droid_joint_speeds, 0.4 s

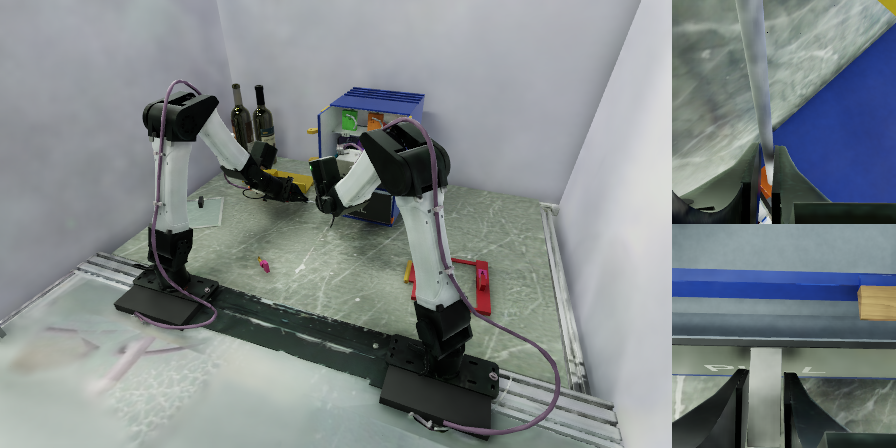R joints 52 116 63 27 51 20, 394 2 96, 96 -3 -28, -3 -100 2, 12. L joints -8 110 49 15 12 -92, 435 181 31, 66 -30 -69, 72 -3 70, 5. Camera -447 -266 627, 77 29 -58, 35 -94 0

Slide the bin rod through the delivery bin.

[0.00, 0.00, 0.00, 0.00, 0.00, 0.00, 0.89, -0.10, 0.01, 0.00, 0.03, -0.07, -0.07, 1.00]
